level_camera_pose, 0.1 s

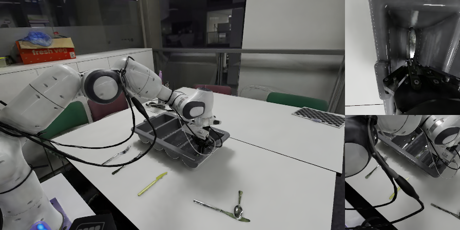R 117 592 801, -5 100 -1, -75 -3 66, 10. Camera 639, -3 42 91, 100 6 0
R529648450495600499425497566010

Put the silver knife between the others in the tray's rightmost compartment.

R532646452499600501426499568000
